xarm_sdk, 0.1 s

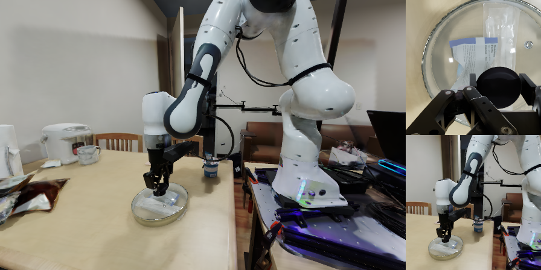R 491 90 73, 0 0 -100, 19 98 0, 55. Camera 272 508 387, 15 -96 -23, -99 -16 1
arm.set_servo_cartesian([490.9, 90.1, 73.0, 180.0, -0.1, 168.8])
arm.set_gripper_position(529)

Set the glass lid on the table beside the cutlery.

arm.set_servo_cartesian([492.4, 89.2, 76.9, 180.0, -0.2, 168.7])
arm.set_gripper_position(149)
